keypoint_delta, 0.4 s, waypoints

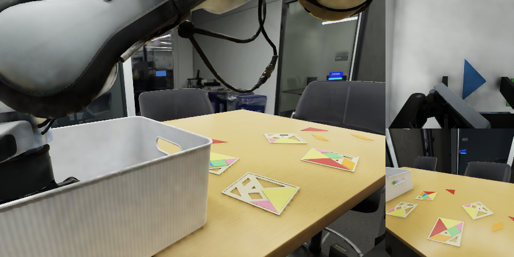R -228 260 268, 0 100 -1, 64 0 77, 70. Camera 273, 0 26 97, 100 2 0

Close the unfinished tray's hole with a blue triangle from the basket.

R500497501501500504496500497
